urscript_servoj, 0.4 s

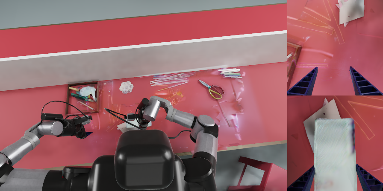R joints -55 -32 58 -95 -61 75 -117, 328 1 73, -2 34 -94, 100 5 0, 74. L joints -14 97 -41 -114 112 34 153, 287 300 137, 19 -47 -86, -93 -36 0, 62. Camera 45 -28 1230, 37 -1 -93, -4 -100 -1
servoj([-0.9559, -0.5586, 1.0116, -1.6652, -1.0567, 1.3089, -2.0409]) # right
rq_move(71) # right
servoj([-0.2408, 1.6968, -0.7148, -1.9859, 1.9590, 0.5860, 2.6725]) # left
rq_move(102) # left

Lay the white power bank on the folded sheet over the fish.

servoj([-1.0224, -0.4086, 1.0757, -1.5275, -1.0714, 1.3038, -2.1860]) # right
rq_move(112) # right
rq_move(100) # left
